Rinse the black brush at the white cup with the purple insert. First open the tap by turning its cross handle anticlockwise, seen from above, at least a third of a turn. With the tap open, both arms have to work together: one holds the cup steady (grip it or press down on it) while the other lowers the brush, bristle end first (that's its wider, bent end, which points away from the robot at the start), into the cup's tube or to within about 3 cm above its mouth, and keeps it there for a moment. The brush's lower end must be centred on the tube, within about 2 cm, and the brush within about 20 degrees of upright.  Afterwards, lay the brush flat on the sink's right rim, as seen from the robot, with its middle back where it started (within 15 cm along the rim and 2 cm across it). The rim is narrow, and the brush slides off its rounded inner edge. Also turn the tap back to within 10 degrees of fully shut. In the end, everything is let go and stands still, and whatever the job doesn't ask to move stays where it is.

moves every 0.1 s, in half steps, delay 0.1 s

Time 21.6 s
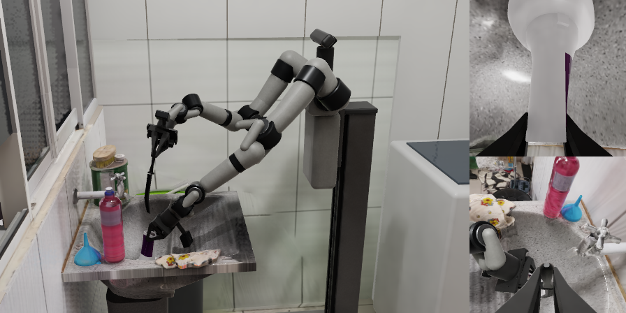C520 R435645645479551417403482514010e514640739 L430713636434573516475499403029e524624642

R480506482490514485500
R489506487491510491500
R487510492491510491500
R488520497493510489500
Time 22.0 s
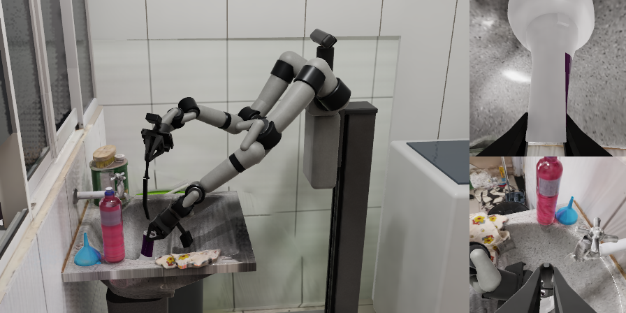C520 R431647642475547416403493525010e515639732 L430713636434573516475499403029e524624642

R492514497497506494500
R494506497
R496504500496502498500
R494506503
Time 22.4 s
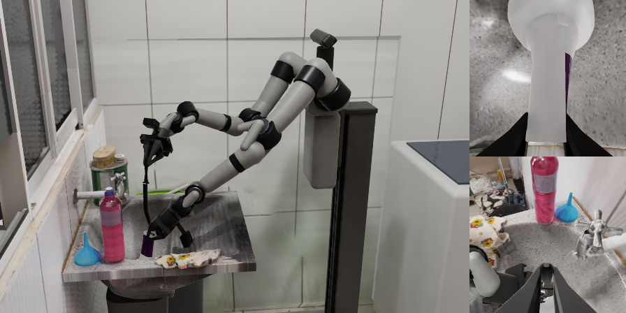C520 R430651641474547416404497528010e515640730 L430713636434573516475499403029e524624642

R494508501496504498500
R496506500
R496506500
R496506500498502498500
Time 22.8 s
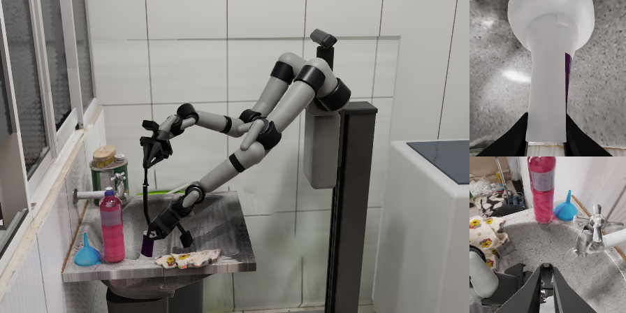C520 R430653641474546415404499529010e516641730 L430713636434573516475499403029e524624642

R496502502
R496498502
R496496502
R496496502
R498496502
R498496502
R498496500
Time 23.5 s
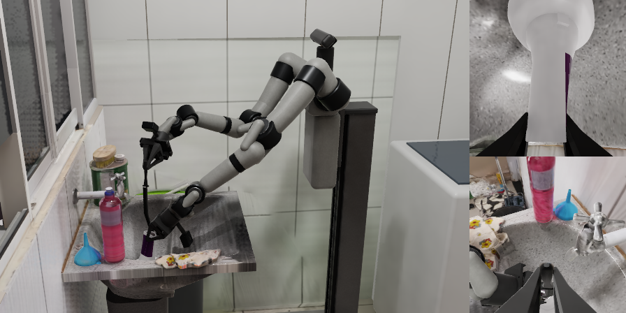C520 R429654641474546415405500530010e516641730 L430713636434573516475499403029e524624642

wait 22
R502490502502498504500
R506478505505494507500
R507466505509490509500
R510460501509490511500
R510470499507492509500
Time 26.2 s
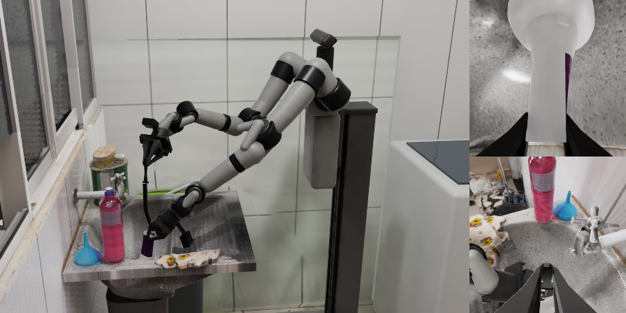C520 R430650642475547416404497527010e515639731 L430713636434573516475499403029e524624642

R513480506509488509500 L500500500500500500528
R519484512515486512500 L500500500500500500528
R519478514516484516500 L498498500500500500519
R515480508511488513500 L494490499
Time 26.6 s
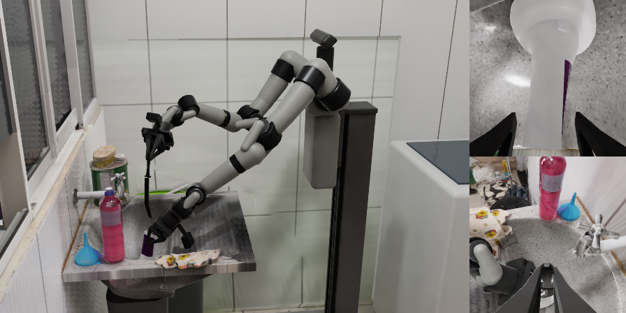C520 R432646643478551417402490520010e513638734 L431714636434574517475500403054e525625642

R515486512511488513500 L494492499
R522490515514484516500 L494492497
R524488517518482518500 L496496498
R524486517518482518500 L504494496
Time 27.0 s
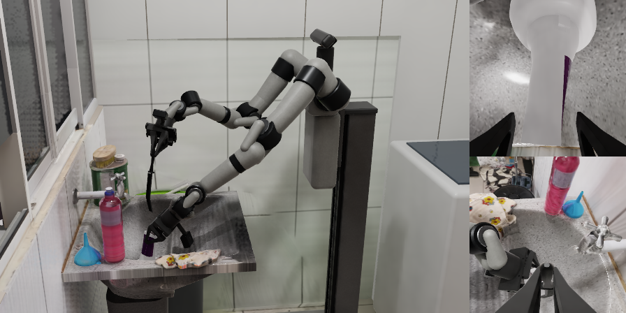C520 R436644646481556420402482510010e512637739 L430714636434573517476500403055e525624642

R526490517516480518500 L513488495
R524494519516480518500 L511480491e523480456
R522500521516484516500 L510470479
R522500517515486514500 L514472480
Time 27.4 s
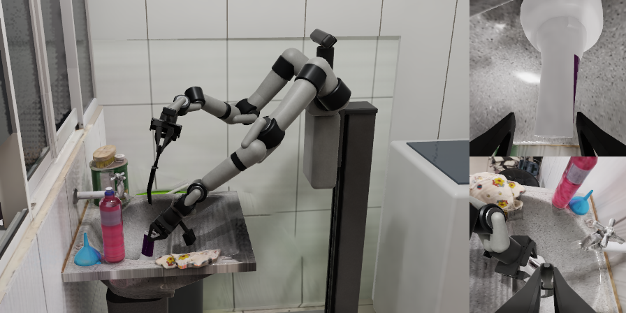C520 R440643650484563424404472496010e511635746 L432711638435573518474501403055e527622637

R522498515513484514500 L518476482
R520500514513484514500 L516474484
R520502516513486514500 L514470485498494500495
R522506515513486514500 L512470485498492500495
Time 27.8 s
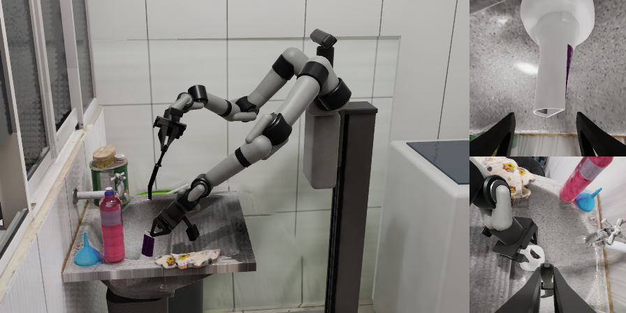C520 R444643653486567427407465486010e511634751 L435707636434573517475501403054e532616630

R524506515513486514500 L510470487500494500500
R522506517513486512500 L510470487500494500500
R517504512511490509500 L507478489498494500500
R517506512511490511500 L505476493498492500494
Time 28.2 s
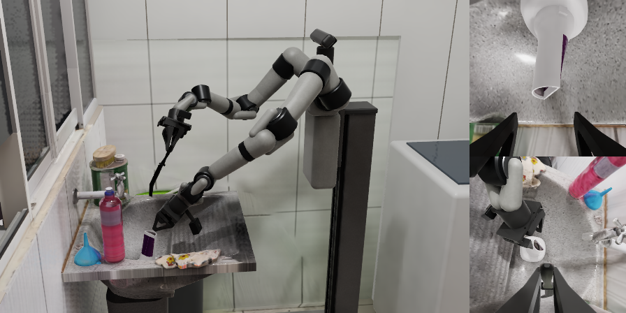C520 R447644656487571431411461477010e511633755 L437701635434574515479501402051e535611625

R525510513511486511500 L503474494498492500494
R526512517513486512500 L503470492500492500500e518484480
R522514521513486512500 L503468490500490500500e518482480
R519508514511488509500 L503476488500492500500
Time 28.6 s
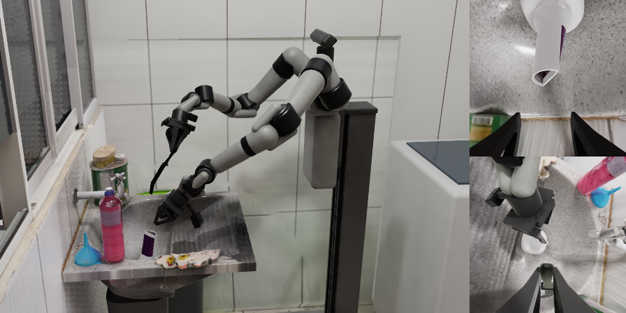C520 R450646659487574435416457468010e511632760 L438696635433574511484501401045e537607623

R519508514511490509500 L505480491498492500494
R524510515511488511500 L503474492498490500494
R526512517513486512500 L502468496500490500494
R524516519513486512500 L501466492500490500500
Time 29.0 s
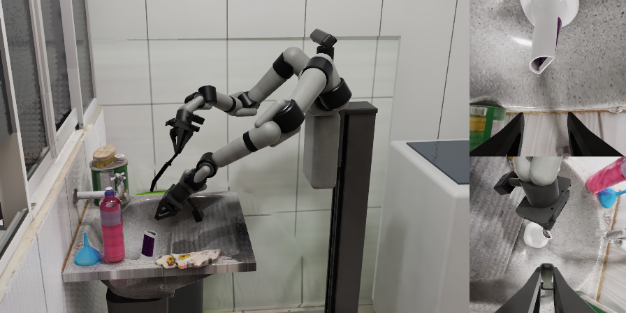C520 R454648662487577438420454460010e512631764 L438691634433574507490501401038e539604621

R519510514511488509500 L503476492498494500500
R520510514511488509500 L503478492498494500493
R522512517511488511500 L505476494500490500494
R526514517513486512500 L503470494500490500500
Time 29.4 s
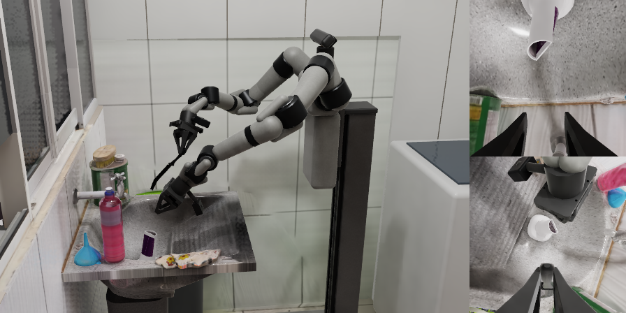C520 R457650665486580442426453452010e512630768 L439686634433574504495500400032e541600619

R524516519513486512500 L503468494498490500500
R519512514511488509500 L503476492498492500500
R519512514511488509500 L500480496500492500494
R522516517511488509500 L501480494500490500494
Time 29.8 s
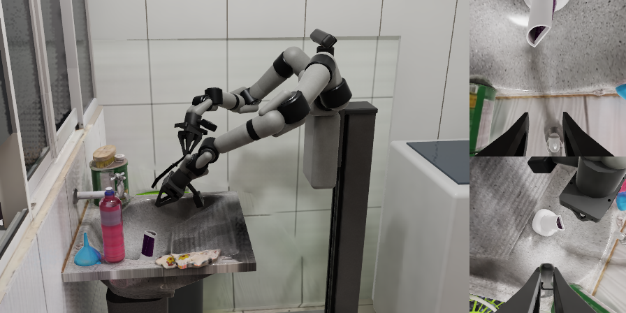C520 R460653668485583446432452444010e514629772 L439680633432574500501500400029e543597618

R524518519513486512500 L498474498498490500500
R524518521513486512500 L496472498498490500500
R518512516511488509500 L498478498500492500500
R519512514509488509500 L496480498500492500495
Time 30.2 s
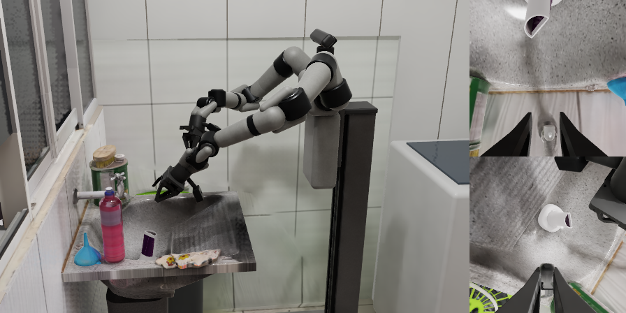C520 R463656671484585450439452437010e515628775 L438677633433574496506500400025e543595618

R520516516511488509500 L496480498500490500495
R524520519513486512500 L494478501500490502500
R522518519513486512500 L492474503500490502500
R518514516511490509500 L490476499500490502500
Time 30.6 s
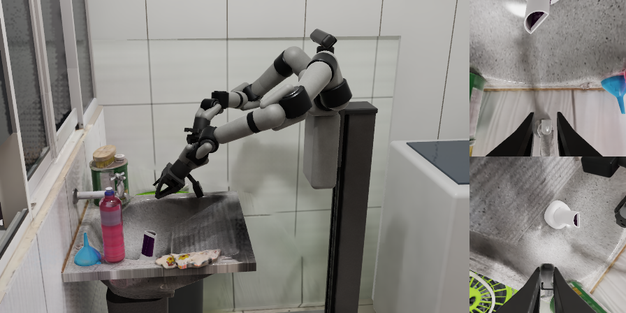C520 R466659675482588455447453429010e516626778 L438674634434575491513500401020e544593618

R519514514509490509500 L488476499500492504500
R520516516511486511500 L488478503500490504500
R522518517511486511500 L489478507500490502500
R520518518511488511500 L485474504500490504500
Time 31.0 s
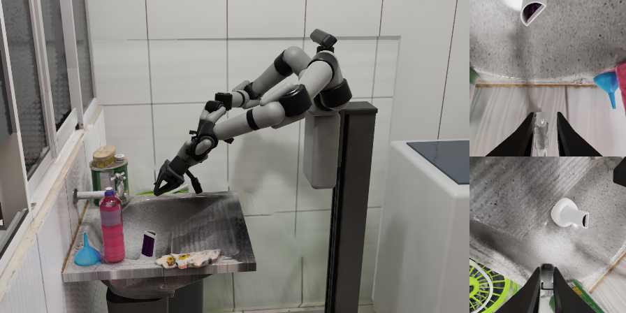C520 R469663678480589460455455423010e517625781 L438671633435575486520499402020e544592618

R519514514509488509500 L485476506500492504500
R519516514509488509500 L487482511502492504494
R518516516511488511500 L485480510502490504494
R522518517511486511500 L485480508500490504500
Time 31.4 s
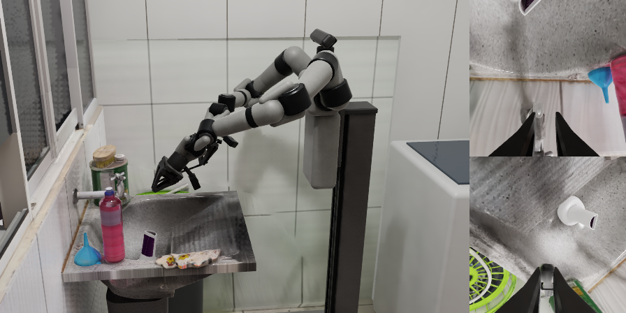C520 R472666681477590464462457418010e518623784 L436668633435574481526498403016e543591619

R520516518511486511500 L483476510500490504500
R517514514509488509500 L487480509502492502500
R517516514509488509500 L485480510502492504500
R517516514511486511500 L485482506500490504500
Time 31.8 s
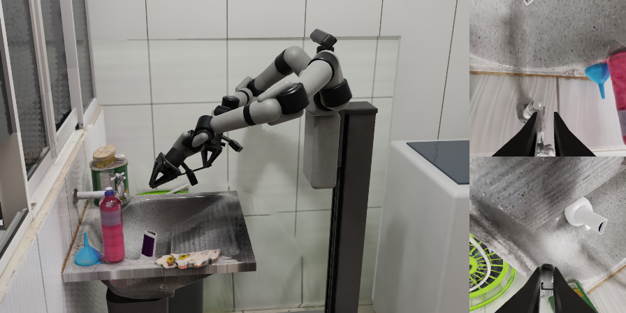C520 R475670684474591468471461413010e520622786 L434666634436573477532498405014e542591620

R520518518513486512500 L485482508500490504500
R518518518511486511500 L483480510500490504500
R515512512507488507500 L485482506500492502500
R513516514509490507500 L485484508502492502495
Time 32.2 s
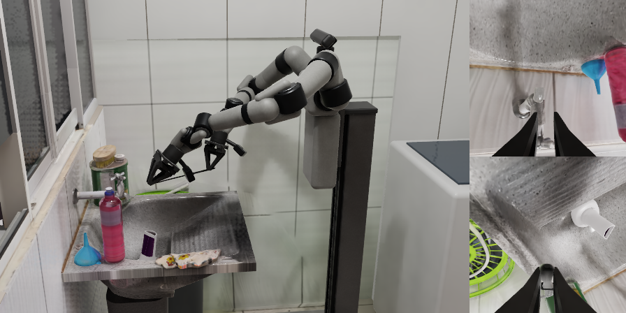C520 R477674688471591472480465408010e521620788 L432663635437572473537498407014e541591621

R515518514511488511500 L484484502500488504495
R518522518513486512500 L484484502500488504500
R516520518511484509500 L483484506500488504500
R511510511507488507500 L486486500500492502500
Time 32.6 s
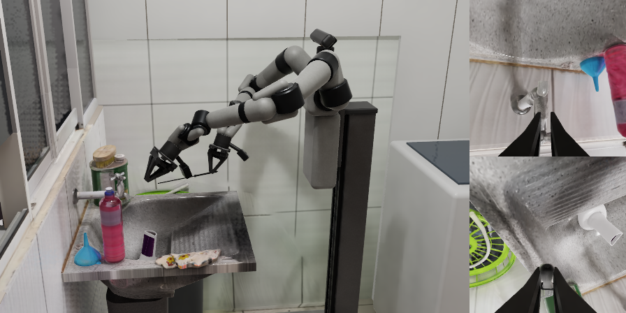C520 R479678691467591476488471405010e522619789 L430662637438572469543498410008e539592622

R511514511509490509500 L486486502502492502500
R513518514511488511500e502482502 L486484500500488504500
R516524518513486510500e502482504 L483484504500488504500
R508520519513486512500 L483482508502488502500
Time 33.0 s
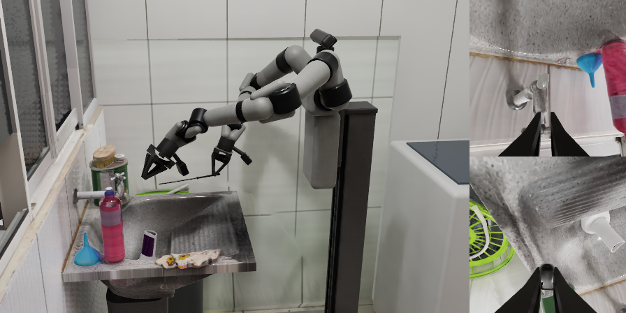C520 R482681693464591478497476403010e522618790 L428660637439571464548498412008e537592624

R502516516509492509500 L488486503500490502500
R510520517509490507500 L488486503500492504500
R508522519511488509500 L486486502500490504500
R512528521513486510500 L484484502500488504500
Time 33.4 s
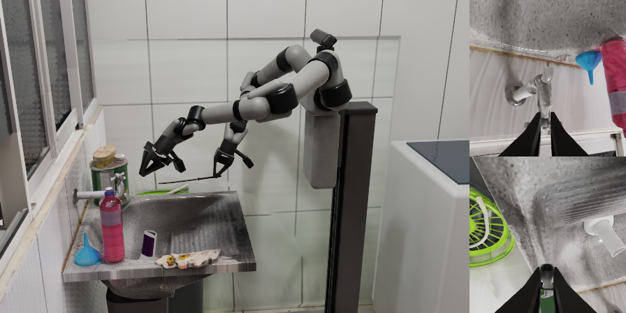C520 R482684695459589481505481402010e523616791 L426658638440570461553498415008e535592626

R510526521513488510500 L483484506500488502500
R506516515509492507500 L487490505502492502500
R506518517509490507500 L488486503502490502500
R506522519511488509500 L486486500500488502500
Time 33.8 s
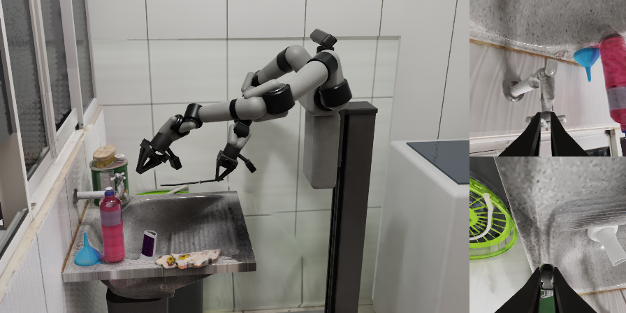C520 R483688698455588483512488402010e524616791 L424656639442570457558498419008e532593628

R511530523513488510500 L483484504500488504500
R510526521511488509500 L483484508500490504500
R508518515509492505500 L488486503500492502500
R507518513508494503500 L486486500500490504500
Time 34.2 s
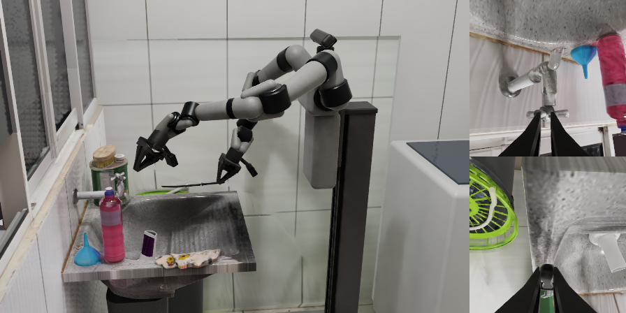C520 R485692701451586485520495402010e524616792 L421654640445569453563498423008e530594631

R505518509506494505500 L482484500500488504500
R507524511506496503500 L480486502502488504500
R507522507504496502500 L481488504502490502500
R509520505 L486490502500492502500
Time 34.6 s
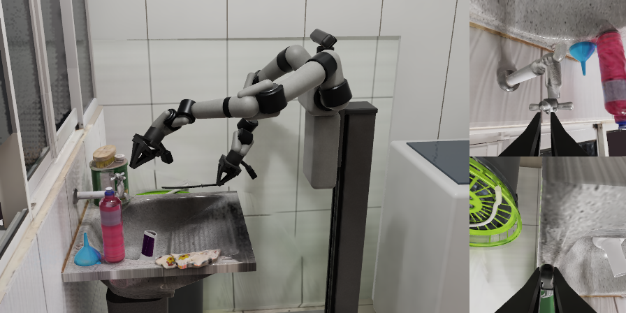C520 R484694703449585487521498402010e524616792 L419652641447568450568499426008e528594633

R512516501 L486494498500494502495
R508512501 L486496496500496502495
R506512501 L487496492
R506514501 L489498493
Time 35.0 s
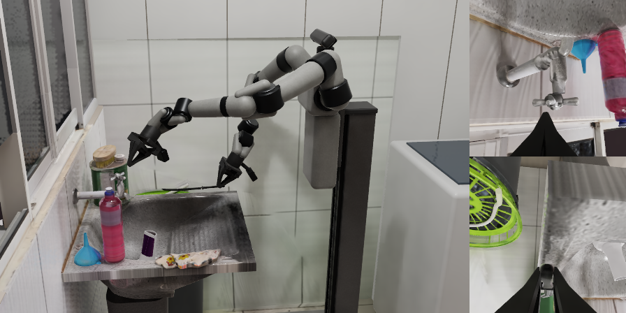C520 R484696703449585487522499403010e525617792 L416651641448568448571500429000e526595636

R508514501 L488500497500498500500
R508512501 L488500497
R508512501 L488500499
R506512501 L488500499
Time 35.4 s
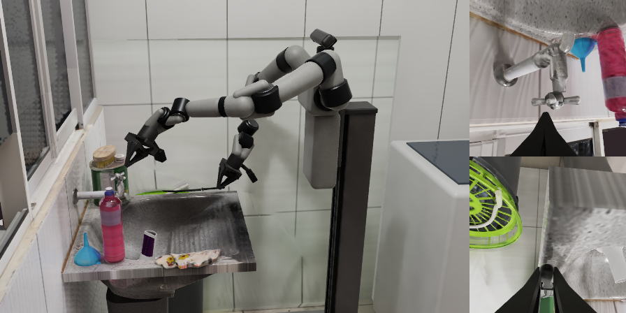C520 R484698703449585488522499403010e525618791 L414651639449568447572499431000e524595638

R508512501 L488498497500498502500
R508510501 L492498499
R508508501 L492500499
R506508501 L491500495
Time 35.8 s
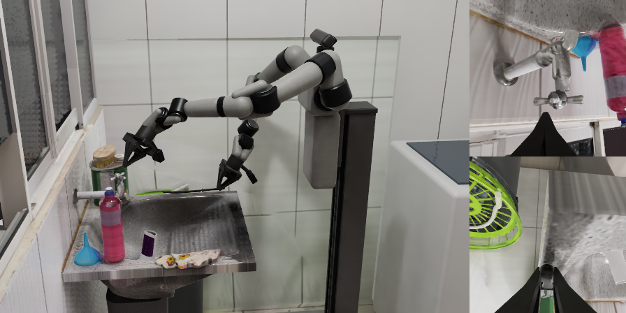C520 R484699703449585487522499403010e525619791 L413651639450568446572499431000e523596640

R506510501 L489500495
R508510501 L488502497
R506508501 L490500499
R504504500 L494500499
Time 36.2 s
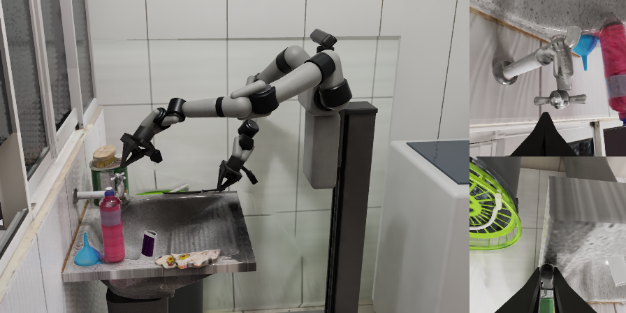C520 R485700703449585488523499403010e525619791 L411651638450568446573499431000e522596641

R504504500
R504502500
R504502500
R504502500
hold
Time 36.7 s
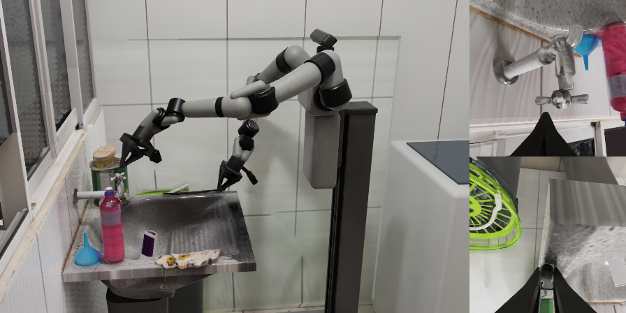C520 R485700703449585488523499403010e525619791 L411651638449567446573500431000e522596641

hold
hold
hold
R500500500502500500514 L496510496
R500500500502500500514 L491520491
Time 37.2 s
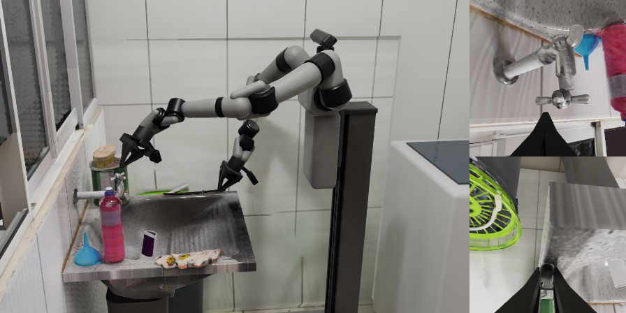C520 R485700703449585488523499403012e525619791 L410651638449567446573500431000e522597642

R500500500500500500510 L493522491
L493524493
L489522495
L493520495
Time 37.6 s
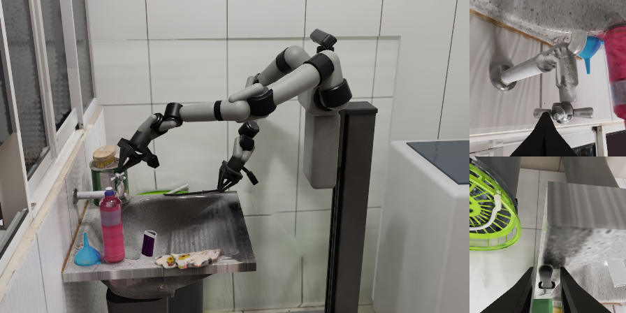C520 R485700703449585487523499403023e525619791 L409655636449567446573500431000e521599644

L504512496
L513502495
R502488500 L517498494500512500500
R506476501 L519500488500522500500
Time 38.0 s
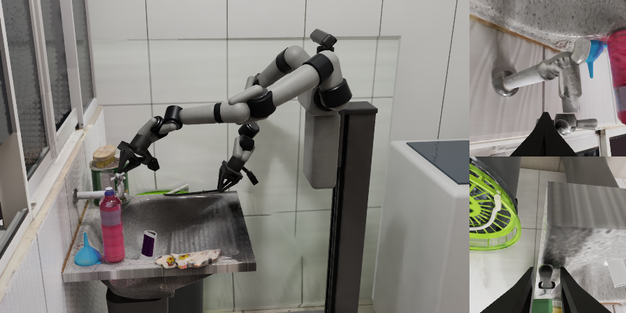C520 R485700703449585487523499403023e525619791 L409657637448567448570500429000e521600643

R506468501500498498505 L520498482498526500500
R504466502502500498505 L518496480498524500500
R500474504 L514496481500516500500
R498472500502500496510 L514498480498514500500
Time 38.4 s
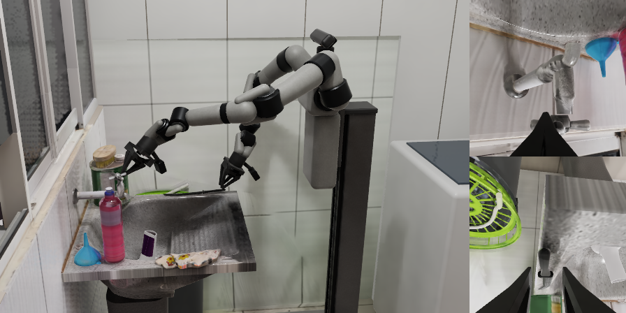C520 R487696703450586487523499403027e525617792 L412657636439567458557500418000e526598635

R496470502503500490510 L514500480498520500500
R490468499501500494506 L512500481498518500500
R486466496501500492515 L513500477498516500500
R494470499504500484515 L510500479498522500500
